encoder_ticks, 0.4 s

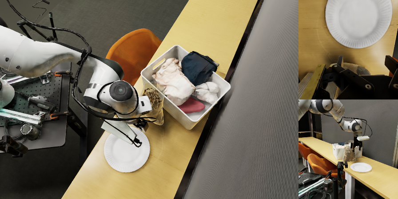R joints -23 43 4 -81 0 126 -77, 696 -239 169, 4 4 -100, -84 54 -1, 88. Camera 743 -562 1059, 3 45 -89, 100 -7 0
1788,2542,2093,1127,2048,3486,1170,88

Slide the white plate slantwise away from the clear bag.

1786,2542,2099,1126,2058,3482,1155,88
